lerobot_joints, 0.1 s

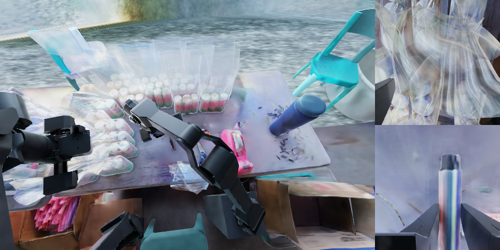R joints 44 130 107 -67 20 32, 355 62 45, 24 -25 -94, 17 -94 29, 14. L joints 26 78 83 -85 1 108, 222 312 218, 17 7 -98, -97 -15 -18, 86. Camera 81 4 635, 44 -5 -89, -10 -99 0
{"right_j1.pos": 43.8, "right_j2.pos": 129.8, "right_j3.pos": 106.8, "right_j4.pos": -66.9, "right_j5.pos": 20.1, "right_j6.pos": 32.1, "right_grip.pos": 17, "left_j1.pos": 26.5, "left_j2.pos": 78.1, "left_j3.pos": 83.4, "left_j4.pos": -84.7, "left_j5.pos": 0.7, "left_j6.pos": 107.6, "left_grip.pos": 100}

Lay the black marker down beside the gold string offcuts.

{"right_j1.pos": 44.5, "right_j2.pos": 134.2, "right_j3.pos": 113.0, "right_j4.pos": -71.9, "right_j5.pos": 18.1, "right_j6.pos": 41.6, "right_grip.pos": 0, "left_j1.pos": 27.5, "left_j2.pos": 78.3, "left_j3.pos": 86.4, "left_j4.pos": -86.0, "left_j5.pos": 1.2, "left_j6.pos": 107.6, "left_grip.pos": 100}
